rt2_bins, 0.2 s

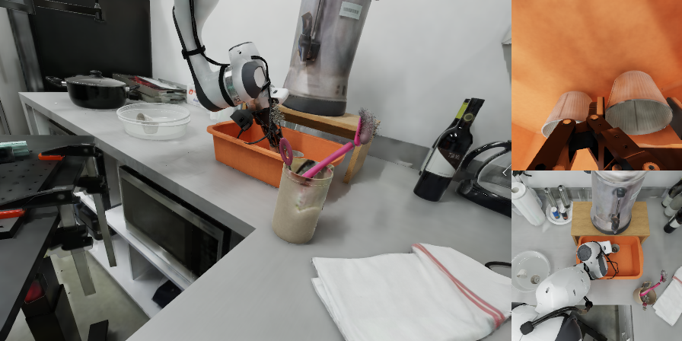R 738 126 42, 49 -7 -87, 10 99 -2, 61. Camera 318 -512 299, 43 80 -42, 90 -41 14

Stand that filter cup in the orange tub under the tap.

0 128 128 128 128 128 128 195
